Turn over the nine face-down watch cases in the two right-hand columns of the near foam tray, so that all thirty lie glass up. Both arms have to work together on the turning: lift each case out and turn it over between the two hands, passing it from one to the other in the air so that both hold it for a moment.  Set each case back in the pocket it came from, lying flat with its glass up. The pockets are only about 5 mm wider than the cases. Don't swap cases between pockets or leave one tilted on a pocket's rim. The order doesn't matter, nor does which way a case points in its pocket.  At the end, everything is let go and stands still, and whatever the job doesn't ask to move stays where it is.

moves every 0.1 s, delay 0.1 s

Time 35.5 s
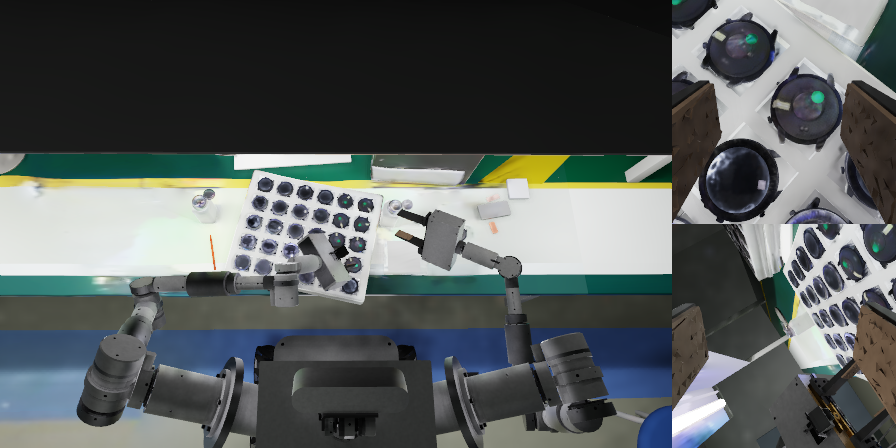C571 R548795353418531549500585447064e623793228 L515818333550582528549500413050e388777303

L514503496
L506508499500499500500
L502512500500497500500
L501515500500496500500
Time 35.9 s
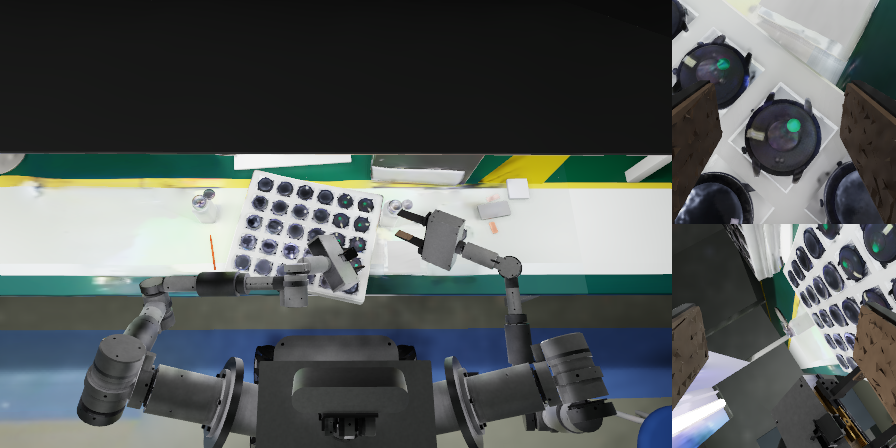C571 R548795353418531549500585447064e623792228 L520819332550582527548500412050e393778303

L500513499500497500500
L500509500500498500500
L500504500
hold
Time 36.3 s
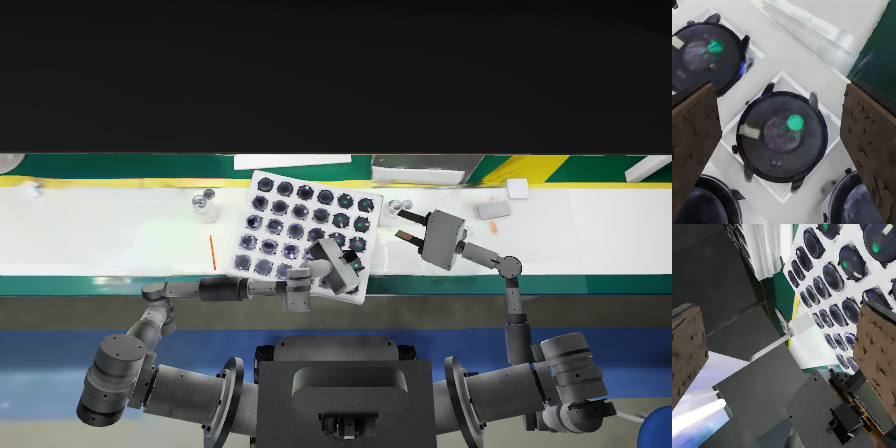C571 R548795353418531549500585447064e623792228 L520824333549582529551500414050e394780300

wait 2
L500502500
L500504500500499500500
L501506501500498500500
L502508501500498500500
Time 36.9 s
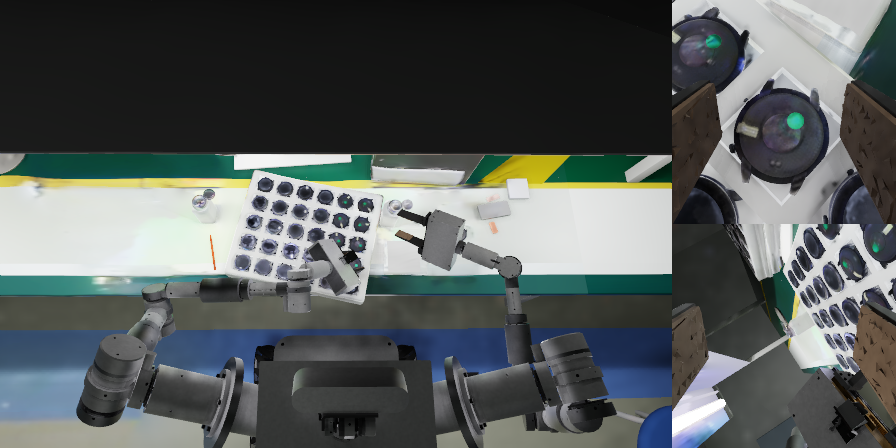C571 R548795353418531549500585447064e623792228 L520826333549582530553500415050e394781299

L501509500500498500500
L500509500500497500500
L500507499
L500505499
